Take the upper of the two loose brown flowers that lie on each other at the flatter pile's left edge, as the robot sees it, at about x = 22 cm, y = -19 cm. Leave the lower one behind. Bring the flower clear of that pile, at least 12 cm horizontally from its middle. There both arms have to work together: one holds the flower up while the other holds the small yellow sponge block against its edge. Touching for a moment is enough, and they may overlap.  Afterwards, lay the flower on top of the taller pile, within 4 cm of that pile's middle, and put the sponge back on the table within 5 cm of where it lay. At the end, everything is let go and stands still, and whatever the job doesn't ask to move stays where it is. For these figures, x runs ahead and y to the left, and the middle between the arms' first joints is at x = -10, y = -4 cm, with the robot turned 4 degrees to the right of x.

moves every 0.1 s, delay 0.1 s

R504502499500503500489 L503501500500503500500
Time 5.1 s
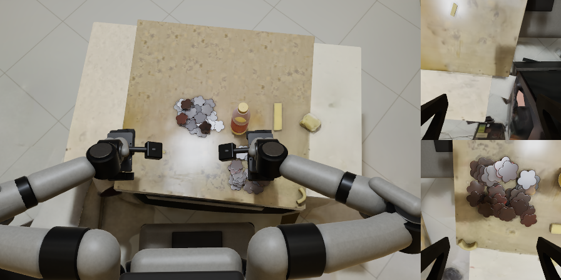C573 R534769316500600497498503600089e590681265 L444768316500600500504500400090e391681261

R507503498501506500489 L506503500500506499500
R516509494501512500482 L515506500499512499493
R524513493501517500488 L520508500499516499493
R533519488500523499482e505498489 L529510501499523498492e510499516
R538523485500528499489e505497488 L532511502499527498500e513499519
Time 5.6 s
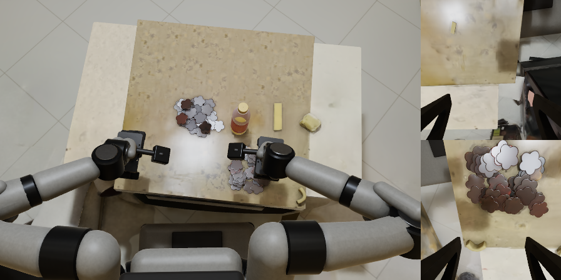C573 R541774312498600497522503598059e592682262 L452771316502600499481499402081e393683265

R545525485501531498483 L535509507501529498494
R547525486501531498489 L538509507501530498500
R545527483500530499490 L537514501499531498494
R543528484500529499500 L537515500499531498500
R535527488500523498500 L537514501499530498494
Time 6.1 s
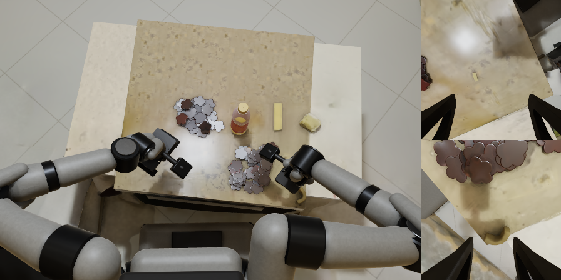C573 R563788305498600498569502572038e595683257 L470776320506600500433504426071e400687276

R528528491501518498500 L538514501499530498500
R517524495501512500500 L538514502499531498494
R512520497500508500500 L538513504500530498500
R505513502501503500500 L538513503500530498494
R499510504 L539513502500531498500
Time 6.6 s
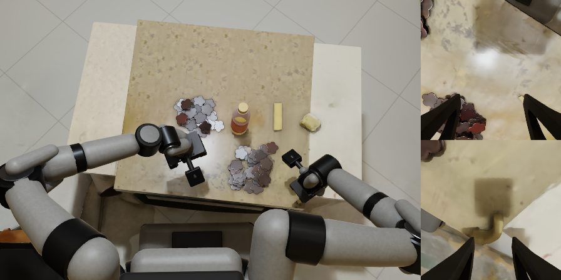C573 R572799301499600498583502556038e595687256 L489783322508600496404506472062e411695287

R498505504 L539512503500531498494
R501501504 L539512502500530498500
R501499505 L540512502500530498494
R501498506 L541512502499530497500
R501499506 L541512501499529496500
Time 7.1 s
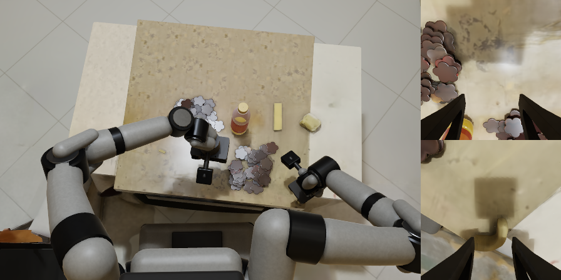C573 R571801301498600497583503556038e595688257 L507789325506599492404508526052e430704297

R501499505 L539513500499527497500
R500499503 L533517498499522498500
L528519496499518497500
L519520494499512498500
L511519494499507499500
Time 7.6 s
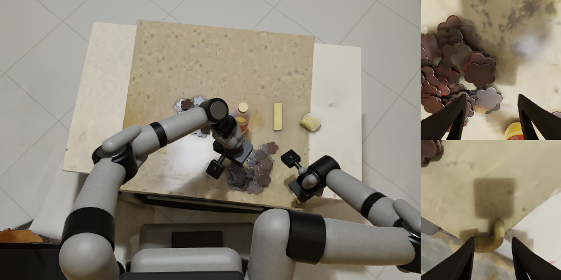C573 R571800302499600498583502556038e595688257 L521797326507599490420511558052e450711301

L505514495499503500500
L502511496
L500506498
L500503498
hold
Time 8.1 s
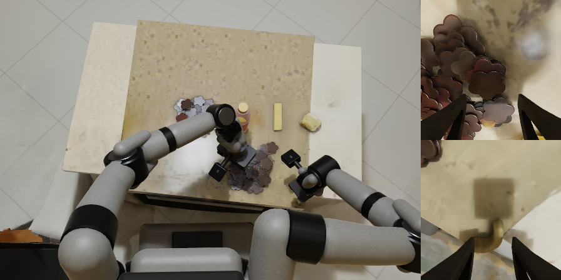C573 R572800302499600499583502556038e595688257 L522802325506599490421511560052e455715300

hold
L498501499
L498501499
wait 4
R501502500 L500502499
R502503501 L501504499
R502504500 L501505498
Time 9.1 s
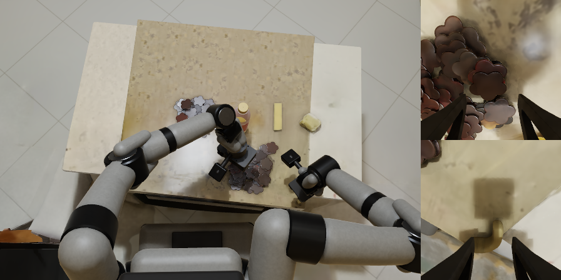C573 R572801303499600499582501557038e595688257 L522803325506599489421511560052e455715299

R503506498 L502504498
R503506498 L504504498
R501505498 L503504498
R500505498499500500500 L503504498
R500506498 L502504499
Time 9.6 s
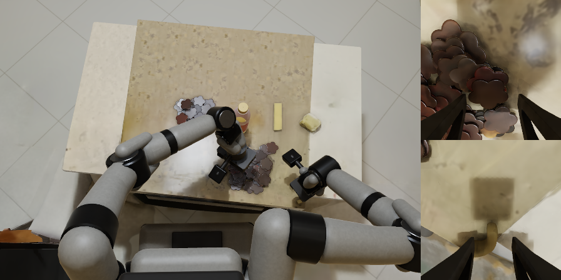C573 R573802303500600500582500557038e595690257 L522805324506599489421511561052e456717299

R501507498 L502505499
R502505498 L502504499
R501505497 L502503499
R500506497 L503502500
R500508498 L502503500
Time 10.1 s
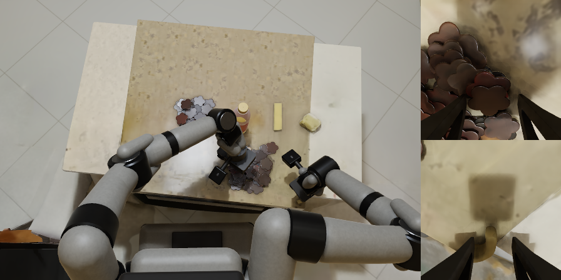C573 R573804303500600499582500557038e595691258 L523807323506599489421512561052e456717299

R500500500 L500500500
R500500500
L500499500
R500501497 L500498500
R500500498
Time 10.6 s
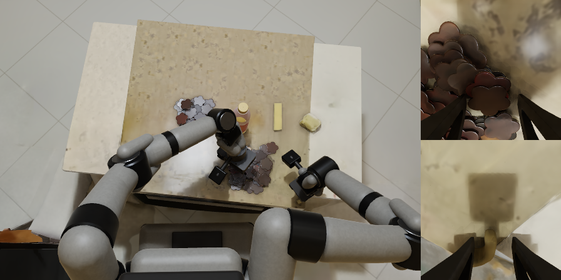C573 R573805303500600500582500557038e595692258 L523806323507599488421512560052e456717299

hold
R500501498
R500501498
hold
hold
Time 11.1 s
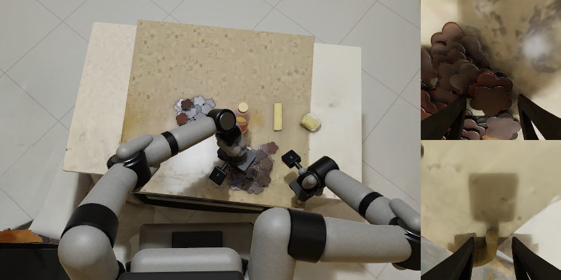C573 R573805303500600499582501557038e595692258 L523806323507599489421512560052e456717299

hold
R500503498501500499492 L502500501
R499506496501500499492 L503500502
R498506496500500500472 L503500501499501500482
R498504496499500500476 L502499501499501500482
R499502498500500500490 L501499500500500500492
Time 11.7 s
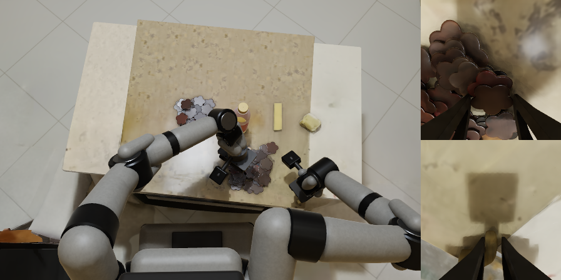C573 R573806303500600500582500557007e595692258 L523806324506599489421511561041e457717299

R499502498 L501499500500500499494
R499502497 L500500500499500500494
R499502497 L501500500500500500494
R500501498 L501500500500500500504
R499501498
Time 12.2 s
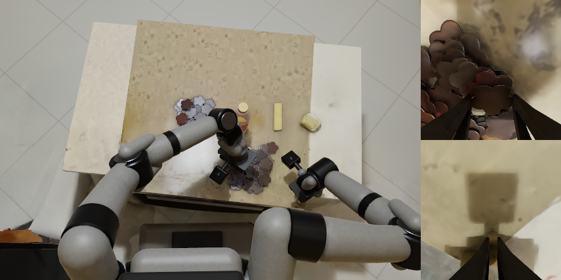C573 R573807303500600500582500557007e595693258 L523806323506599489421512561041e457717299

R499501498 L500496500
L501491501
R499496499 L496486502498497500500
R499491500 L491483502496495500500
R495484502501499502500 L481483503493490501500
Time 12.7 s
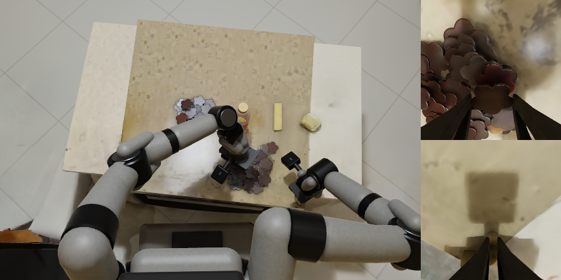C573 R573807302500600500582500557007e595691257 L523801323508599485420515558041e455715300

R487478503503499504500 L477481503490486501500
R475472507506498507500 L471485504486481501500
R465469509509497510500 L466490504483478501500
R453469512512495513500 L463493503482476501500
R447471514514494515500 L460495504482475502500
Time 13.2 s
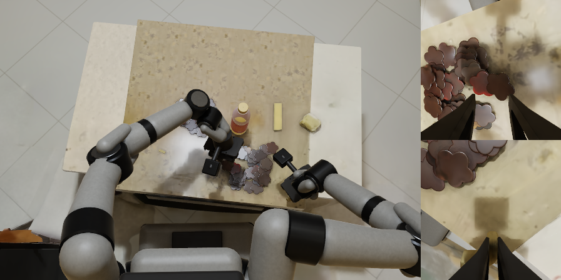C573 R558794305485598511579505561007e596685255 L512793323519591463407529522033e445710301

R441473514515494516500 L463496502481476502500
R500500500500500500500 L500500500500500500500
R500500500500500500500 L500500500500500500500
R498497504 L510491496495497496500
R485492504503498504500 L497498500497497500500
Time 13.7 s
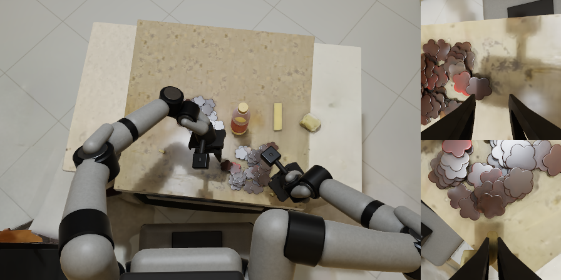C573 R546789307473594520576508565007e596682253 L507790322528584454405532502033e440709300

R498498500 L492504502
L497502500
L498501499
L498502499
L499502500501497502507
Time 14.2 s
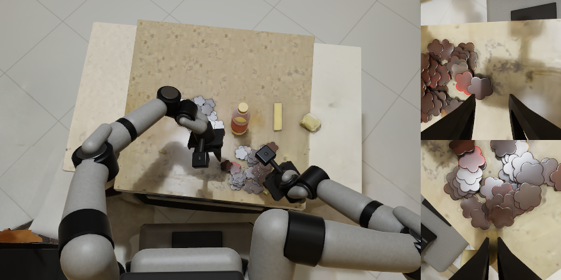C573 R545789307472594520575508565007e596682253 L505791323527584454405531501033e438708300

L501503500503495503507
L505503499505491505510
L509503500507487506507
L512504499510482508508
L512506500512478510505
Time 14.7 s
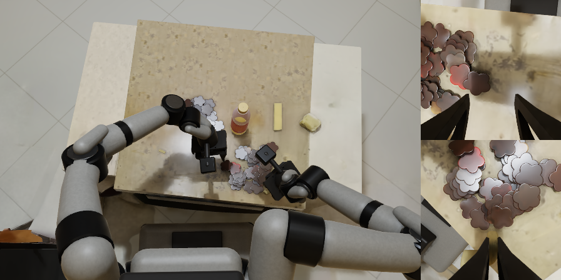C573 R545789308472594521575508566007e596682253 L508795323523592469403519485047e434705299

L512508498511480509500
L512511499509483508500
L510513498507487506500
L510512496505491504500
L510509495502497501500
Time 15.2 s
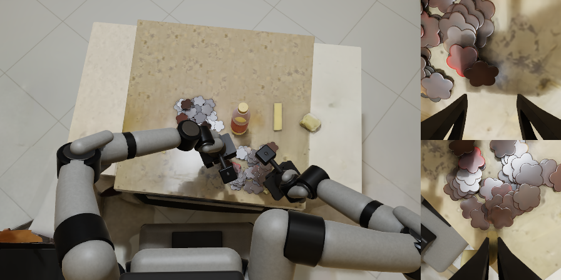C573 R545789308472594521575508566007e596682253 L511800324514599490409509459050e433704298

L506509495
L504505497
L501503498
L501502498
L501502498
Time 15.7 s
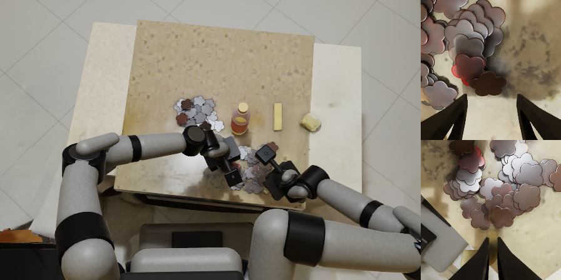C573 R545789308472594521575508566007e596682253 L513802323514598490409509459050e434705298

L501502498
L501502498
L501501498
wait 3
L501501499501499500500
L502503498
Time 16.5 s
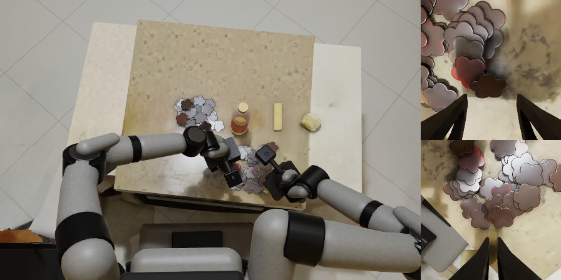C573 R545789308472594521575508566007e596682253 L513802323515598491409510459050e434706298

L503504498
L505503498
L505503498
L502503500
L501504500
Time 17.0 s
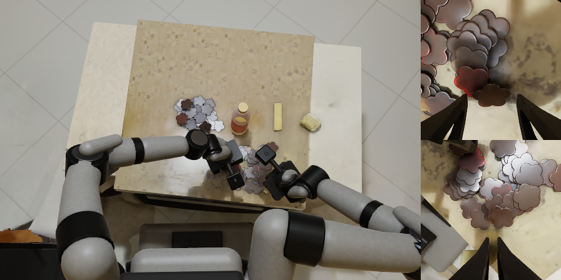C573 R545789308472594521575508566007e596682253 L515804321515598490409510459050e435707298

L501505501
L501504500
L500503500
L500504501
L500504501
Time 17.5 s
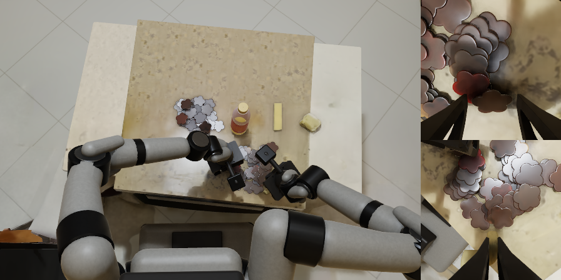C573 R545789308472594521575508566007e596682253 L515806321515598491409510459050e436708298

L500503500
hold
hold
hold
hold
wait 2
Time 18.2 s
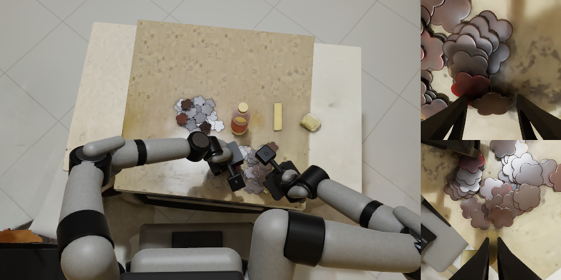C573 R545789308472594521575508566007e596682253 L515806321515598491409510459050e436709298

hold
L500501501501500500484
L500501501501500500484
L500501500500500500492
L499501500500500500494
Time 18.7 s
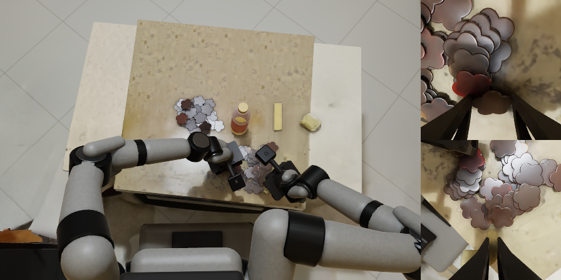C573 R545789308472594521575508566007e596682253 L516806321515599492409510459041e436709298

L499501500500500500494
L499501500500500500494
L499501500500500500504
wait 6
L500496500
L499492500
L497485501498499498500
L494479502495497497500
R494498502502500502500 L489474505491495494500
R488496503503499503500 L486471505488493492500
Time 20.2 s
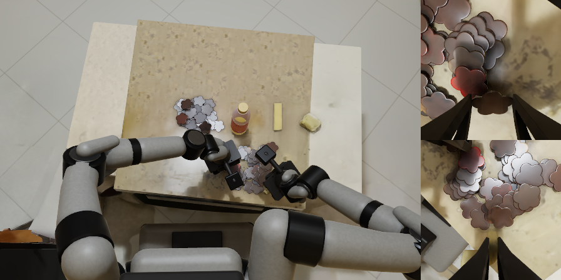C573 R545789308472594521575508566007e596682253 L514801321521597486412512455041e431707297

R476491506507497507500 L478475505484490490500
R464486508510495510500 L474479504480489487500
R451481511512494513500 L473481504478488486500
R444479512514493516500 L471486502477487486500
R436477512516492518500e496512512 L472485502478487486500
